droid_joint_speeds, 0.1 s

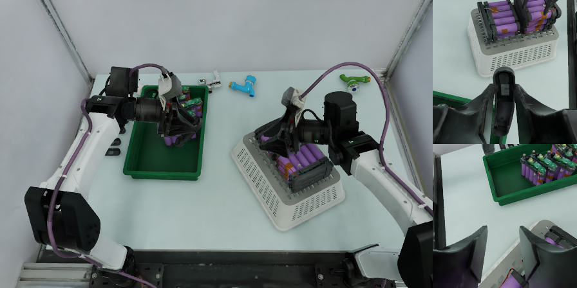R joints 16 74 55 -4 -56 -12, 292 -76 254, 26 94 -23, 95 -29 -12, 40. L joints -9 89 83 -44 64 42, 324 113 282, 14 -93 -33, -98 -17 8, 25. Camera -177 4 963, 54 6 -84, 2 -100 -6

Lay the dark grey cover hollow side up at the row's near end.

[-0.07, -0.53, 0.28, -1.15, 1.11, 0.11, 0.66, 0.56, 0.51, 0.65, -1.85, -0.68, 1.94, 1.00]
